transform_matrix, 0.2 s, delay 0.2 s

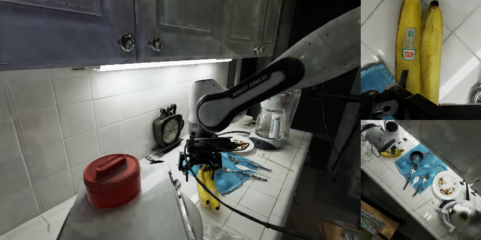R 582 -26 72, -6 9 -99, 84 54 0, 83. Camera 395 525 506, 41 -85 -34, -90 -44 2
matrix: -0.540 0.840 -0.056 0.582 0.835 0.543 0.090 -0.026 0.105 0.002 -0.994 0.072; gripper: 0.083

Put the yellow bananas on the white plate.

matrix: -0.556 0.831 -0.001 0.554 0.831 0.556 0.013 -0.031 0.011 0.006 -1.000 0.073
